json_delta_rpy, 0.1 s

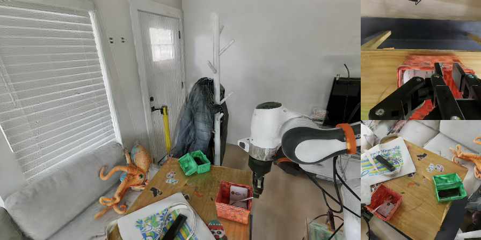R 321 10 124, 1 1 -100, -17 99 1, 22. Camera 281 572 635, 49 -79 -37, -86 -51 -6

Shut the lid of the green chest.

{"arm": {"position": {"x": 8.4, "y": -2.1, "z": 8.8}, "rotation": {"roll": -1.0, "pitch": -0.3, "yaw": -0.7}, "grip": 0.25}}
